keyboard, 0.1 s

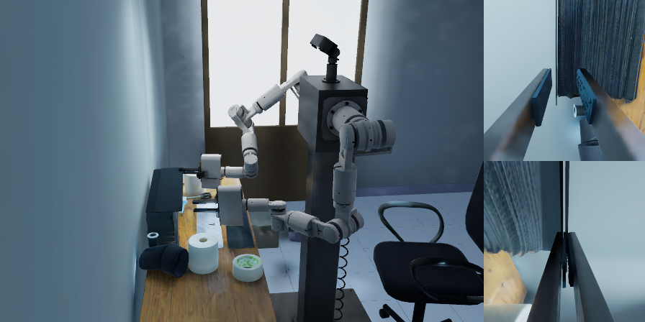R -273 764 1962, -100 -1 7, 0 -100 -1, 1. L -175 774 1615, -99 7 12, 7 100 3, 27. Camera 928, 0 34 94, 100 0 0

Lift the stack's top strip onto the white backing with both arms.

R> x1 L> a5 r2 s1 j1
